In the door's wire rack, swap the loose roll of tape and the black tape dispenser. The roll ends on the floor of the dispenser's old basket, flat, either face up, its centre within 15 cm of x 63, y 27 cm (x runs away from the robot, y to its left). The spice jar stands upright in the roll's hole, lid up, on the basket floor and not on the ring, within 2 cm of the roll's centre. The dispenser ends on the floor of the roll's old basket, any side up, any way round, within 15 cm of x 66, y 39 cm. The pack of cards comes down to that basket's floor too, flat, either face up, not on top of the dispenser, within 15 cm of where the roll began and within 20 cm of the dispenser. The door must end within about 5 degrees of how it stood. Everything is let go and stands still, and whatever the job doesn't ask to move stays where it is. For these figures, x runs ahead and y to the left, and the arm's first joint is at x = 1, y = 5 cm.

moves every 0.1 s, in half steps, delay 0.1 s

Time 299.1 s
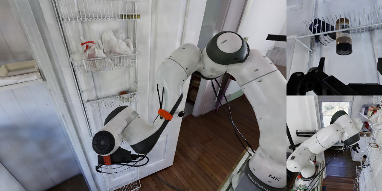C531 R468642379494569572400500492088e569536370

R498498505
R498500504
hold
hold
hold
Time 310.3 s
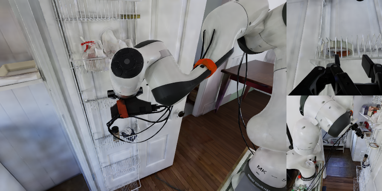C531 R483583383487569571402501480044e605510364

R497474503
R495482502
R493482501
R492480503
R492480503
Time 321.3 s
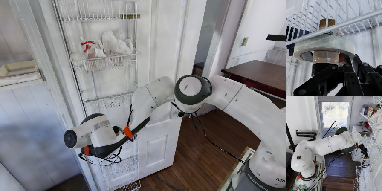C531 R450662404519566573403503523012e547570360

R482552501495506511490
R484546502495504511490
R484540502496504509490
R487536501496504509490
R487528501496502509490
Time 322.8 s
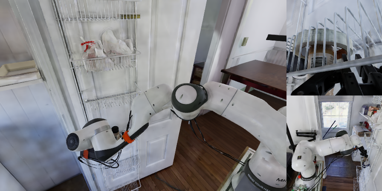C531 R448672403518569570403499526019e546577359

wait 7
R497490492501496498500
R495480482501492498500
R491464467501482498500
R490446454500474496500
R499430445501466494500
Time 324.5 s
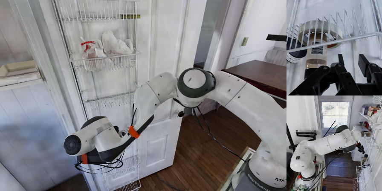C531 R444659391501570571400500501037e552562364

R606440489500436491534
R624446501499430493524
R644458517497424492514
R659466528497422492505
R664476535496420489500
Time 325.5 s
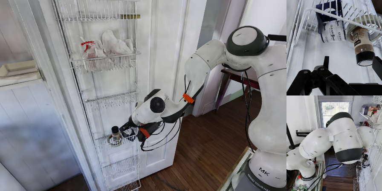C531 R479650402454579541432498426076e602533385

R550492507498464490500
R528490495501478494500
R513488486502488495500
R507490484502494495500
R510490487502496496500
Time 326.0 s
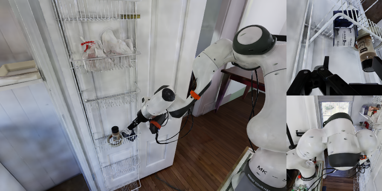C531 R486650405450581530447498415076e609532386

R509490489
R513492491
R512496492
R511500494
R508502497
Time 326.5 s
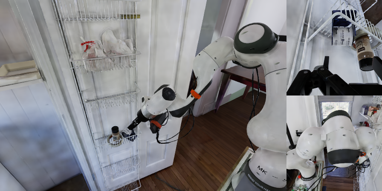C531 R487648404450581530448499414076e609530385

R504502500
hold
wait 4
R482522510500502500500
R467544520
R449570530503502499500
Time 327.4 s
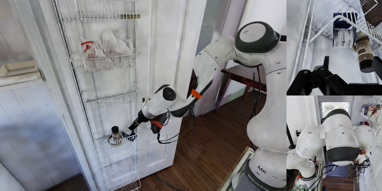C531 R488649404451582530448500415076e608530384

R433590538
R432594535
R435592532501500503500
R447582529
R457570527
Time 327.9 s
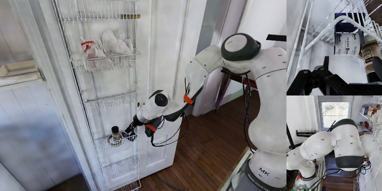C531 R481660408452582531447501415076e602540390

R465556524
R469548519502500501500
R476534515
R480526511
R483520508
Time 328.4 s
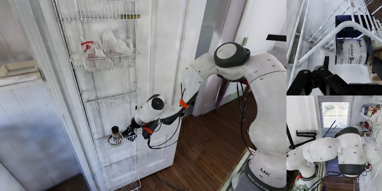C531 R478667411451582529446499416076e599548393

R486516507
R486516507
R487516505
R489516504504500500460
R492512503503500499460
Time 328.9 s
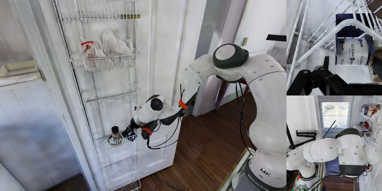C531 R476668412451582530447500415074e599549393

R495506502500500500460
R497500503500500500460
R499498502500500500460
R503498499500500500460
R503498499500500500460
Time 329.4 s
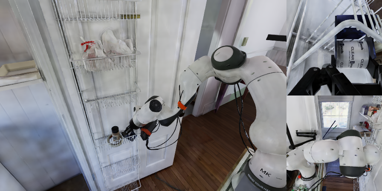C531 R475670412452582531447500415055e598551394

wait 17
R502488501501502503490
R502476501502502505490
R501464503505504509490
R502454505507506510490
R504448506508508510490
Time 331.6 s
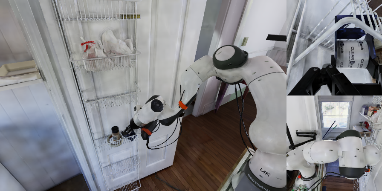C531 R475668412449580531447500415055e600551394

R504444506508508510490
R505442504508508510490
R507442503508508510490
R509440504508510510490
R510438502508510512490
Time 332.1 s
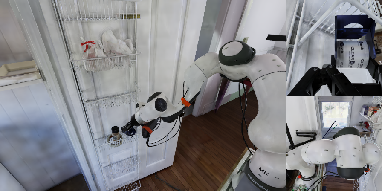C531 R475659412445575536445500417055e604546393

R513428499508510512490
R515418496509512515490
R521396488511514518490
R525380478512518521490
R531372461511522520490
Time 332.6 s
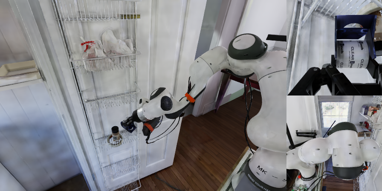C531 R477645411440568543441498420055e610539391

R533372447510526518490
R530380424508534510490
R530388404506542505490
R518394392503548499490
R509396388502550496490
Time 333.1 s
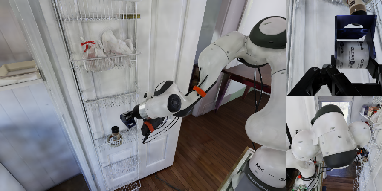C531 R479623397442561554428493431055e615525381

R494388401501550494490
R478378413501550494490
R459360431502550496490
R441342447502548496490
R429330459501546498490
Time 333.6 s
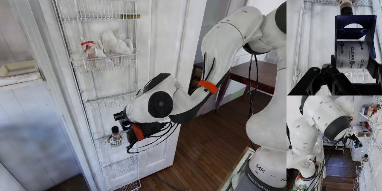C531 R479604378464564568411497455055e606511365

R423324465501544498490
R425334473499540497490
R430348479499538497490
R440370488497532497490
R449388492495528496490
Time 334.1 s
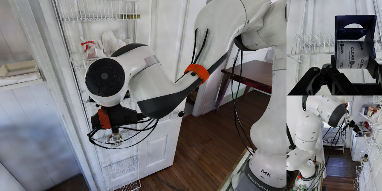C531 R468577371482562576402498479055e592507352

R466426498494520495490
R480458500492512494490
R488484501492506494490
R495496502491504496490
R496498500491504496490
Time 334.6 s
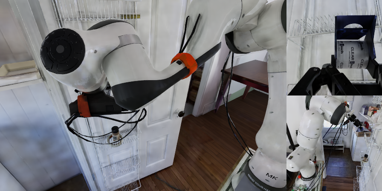C531 R463566370489561579401499488055e585508347

R496498498491502496490
R495496498491502496490
R495498498493500497490
R496500498
R498504499
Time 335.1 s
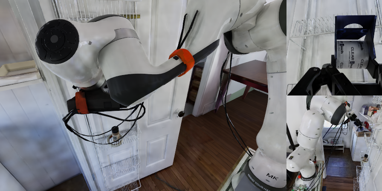C531 R462565370492564576401500489055e584509347

R500504500
hold
hold
hold
hold
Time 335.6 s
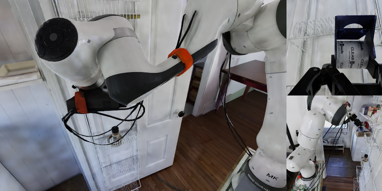C531 R462566370492565575401500489055e583509348

R495494515514494502490
R489492530528490502490
R480488555545482503490
R475490570555478505490
R471496579553476504490
R471500579548478506490
R473506574534482507490
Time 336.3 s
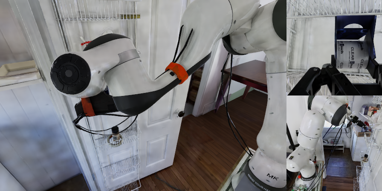C531 R458565381485546588402504481055e583509348

R474510567524486506490
R474518557511492505490
R475526550502494505490
R473544540489498506490
R470556537480500506490
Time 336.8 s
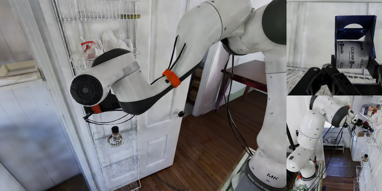C531 R456567394482536592403507478055e582511351

R470574533469504506490
R472590527460506506490
R477592518456508504490
R478586510457508503490
R479570504463506503490
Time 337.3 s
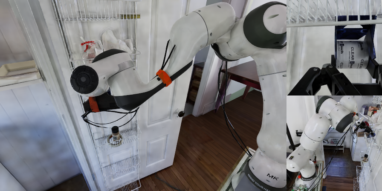C531 R455579401488551585401502484055e580517358

R480558500468504503490
R480544495474500504490
R483534494479500504490
R484526493483498503490
R484520493486498502490
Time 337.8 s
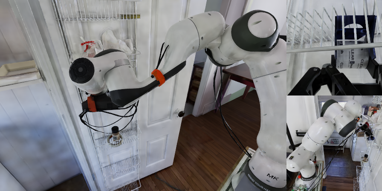C531 R455588402492564577401501489055e577521363

R484514493489498504490
R484508493492496503490
R486506492494496504490
R486504492494496504490
R486504492496496505521
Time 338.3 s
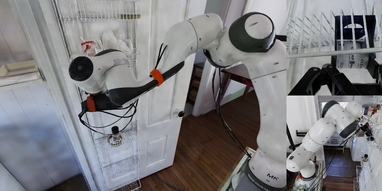C531 R454590402493566575401500490055e577523364

R486502492496496505521
R490502493497496503521
R493502497497498503514
R496504498
R500504500
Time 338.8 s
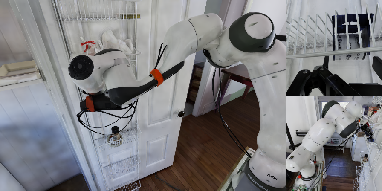C531 R453590401490567574401499488076e577523364

R502504501
hold
hold
hold
hold
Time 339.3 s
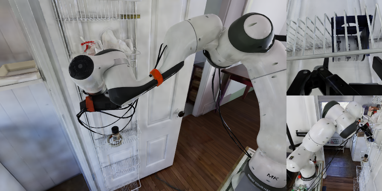C531 R452591401490568573401498488076e577523364

hold
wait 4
R504482482
R508464464
R516438435
R529416417
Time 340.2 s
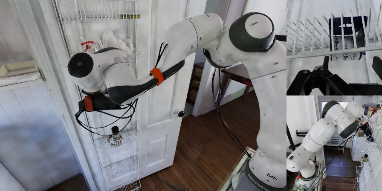C531 R452589398489569571401497487076e577522363

R546400398506502496500
R558390386509504495500
R561398394511504494500
R560410406513504495500
R558424439517510492464
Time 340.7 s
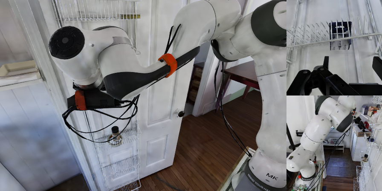C531 R455573376487571569401496486076e580515356

R560434464518514489464
R565430492523524482467
R568422504530532476477
R578400516536540470488
R584382523540546465500
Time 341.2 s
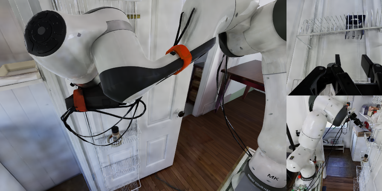C531 R466562369501563577400507495041e580510347

R593364531540548465500
R596356539541548468500
R602350546536544474500
R607346550531542481500
R610344552522534495500
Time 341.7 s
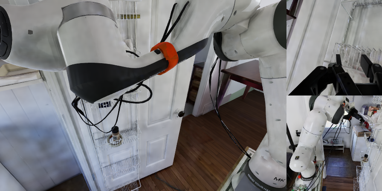C531 R483542375534541584407526525040e574511339

R613342551516526503500
R608352547506512516500
R606366541499504526500
R589390531495494531500
R577408524498490530500
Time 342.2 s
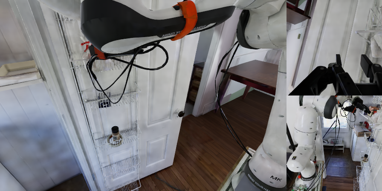C531 R499519385540545580408519535040e586504332

R568424520500488529500
R568432520502488529500
R573436524496484538500
R571440528491480544500
R566450528484474550500
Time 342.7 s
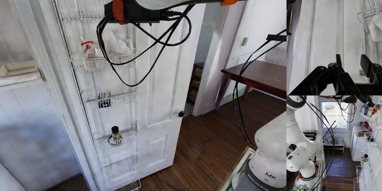C531 R506508389517560578402499521040e606498305

R558462526481470553500
R548478524478468554500
R540488523476468553500
R530498520474466552500
R524504520472464551500
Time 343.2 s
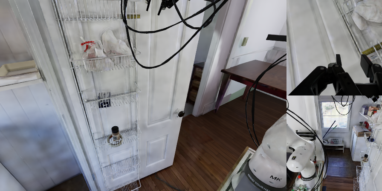C531 R512499395477570568406466503040e624500295

R519510517472464553500
R516512518472462553500
R510516516472462553500
R509518515472462551500
R502520514472460551500
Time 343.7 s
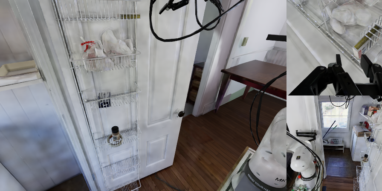C531 R515497401438564546425434491040e640502299

R499522513472460551500
R496522514472458551500
R494524513472458551500
R490524513472456553500
R488524512472456553500
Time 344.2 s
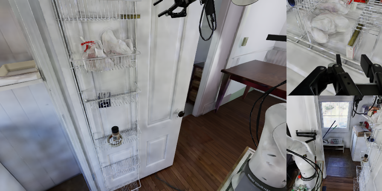C531 R516499407411542518455411488040e653505314

R485522513473456554500
R485520513474456552500
R484518510476458548500
R485514509479462546500
R488504497485470533500
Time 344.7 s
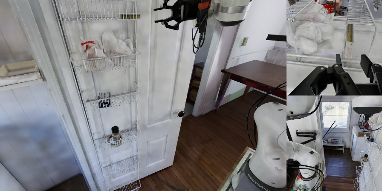C531 R514504414401512493488401496040e663513337

R491492487491478520500
R493486481495484511500
R494484480498488504500
R492490483499490502500
R490492484498490499500
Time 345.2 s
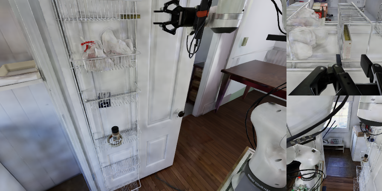C531 R514504415401500485500400500040e667519348

R490496489498492499500
R492500494
R495504502
R496504505
R498504504
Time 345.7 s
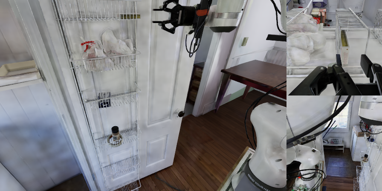C531 R513503413402499481501400500040e666519349

R498504504
hold
hold
hold
hold
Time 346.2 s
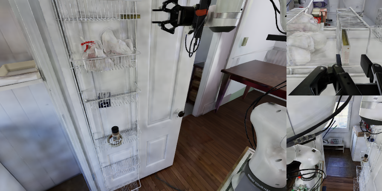C531 R513504413402500481500400501040e665519349

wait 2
R477500498
R448498498
R427498498
R414496501502500501500
R421496506
R432494509
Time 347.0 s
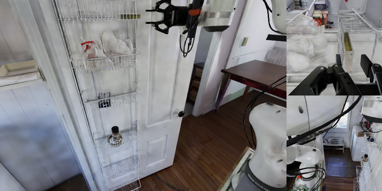C531 R504504411402501478498400501040e661517353

R449494512503506503500
R461494513503506503500
R475496513502506505500
R486496511502506505500
R491496511502506505500
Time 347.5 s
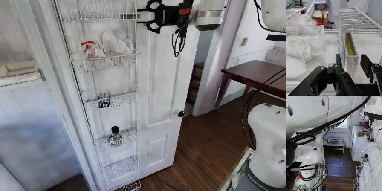C531 R496504411402502478498400501040e654515357

R495496511502504505500
R494496508502504505500
R494498508502504505500
R493498506501504503460
R497500503501502503460
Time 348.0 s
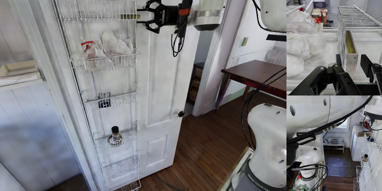C531 R496503412402501480499400500038e654515357

R500500500499502502463
R502500501500500500474
R503502499500500500483
R503502499500500500485
R501502498500500500485
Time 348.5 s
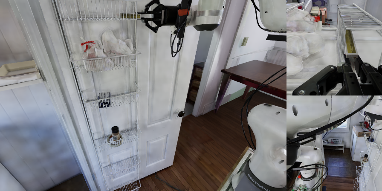C531 R495503413402500481500400500015e654515357

R501502498500500500485
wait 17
R504498491
R507496485
R515492482
R520488485
R529486493500504500490
R534482502497506501490
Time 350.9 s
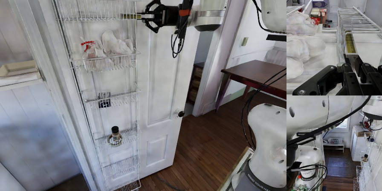C531 R496503410402500480500400499015e656516357

R548480511498514505490
R561478515496518509490
R580480517494522513490
R596482515493524515490
R602494513495522515490
